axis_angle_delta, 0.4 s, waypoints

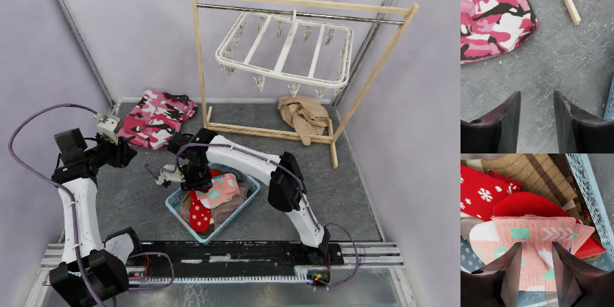R 202 77 125, -9 21 -97, 96 28 -2, 31. L 278 312 237, 81 -39 -43, -43 -90 1, 32. Camera -193 1 891, 57 -2 -82, -1 -100 2

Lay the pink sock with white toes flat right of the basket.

right position: -0.2 0.1 -1.3; rotation: -0.04 -0.38 -0.93 0.6; gripper: 3.1
left position: 0.0 -0.1 0.1; rotation: 0.32 -0.93 -0.19 0.3; gripper: 3.1
